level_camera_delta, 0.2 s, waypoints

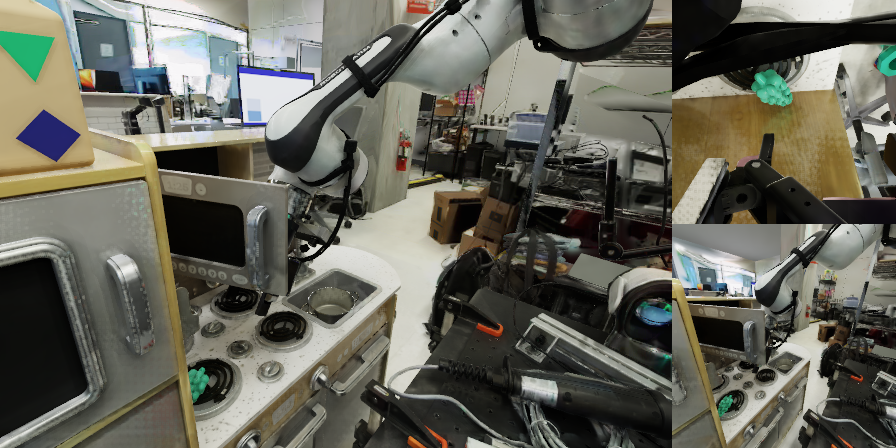R -137 340 467, -29 83 -48, 79 -8 -61, 75. Camera 511, 2 36 93, 100 -5 0

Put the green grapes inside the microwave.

R460556500491483511499
